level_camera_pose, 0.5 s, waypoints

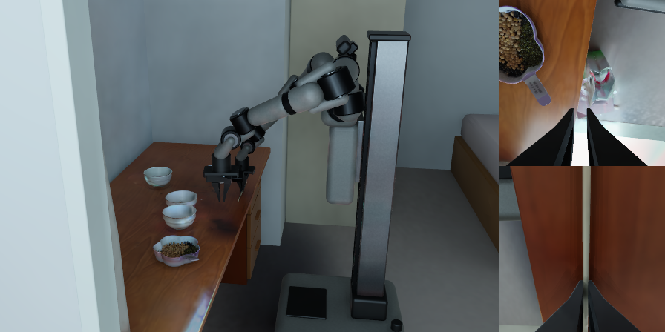R -29 833 2008, 1 100 0, -99 1 16, 4. L -82 636 1468, 0 100 0, 100 0 1, 10. Camera 845, 0 34 94, 100 0 0
R493708752501600500401501516004 L479659617500600500600500501010

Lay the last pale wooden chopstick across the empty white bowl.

R492689752501600500401501516001 L479659617500600500600500501011
